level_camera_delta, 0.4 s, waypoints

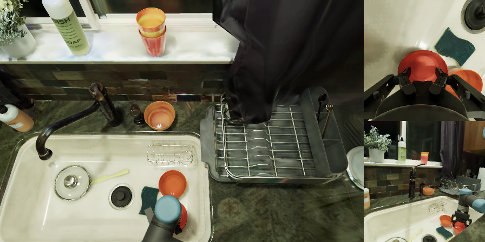R -42 992 77, 0 100 0, -42 0 91, 70. Camera 823, 0 89 45, 100 1 0

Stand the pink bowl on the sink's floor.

R500509498500500500515
